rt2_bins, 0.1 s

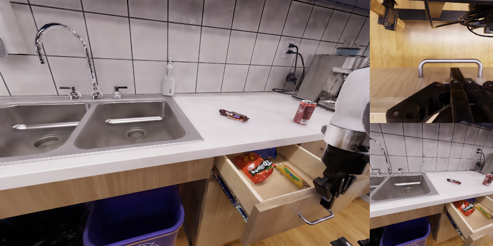R 300 1 118, -16 -1 -99, -6 100 0, 0. Camera 146 456 462, 86 -25 -44, -25 -97 6

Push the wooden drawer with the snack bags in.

0 138 128 127 129 118 128 255
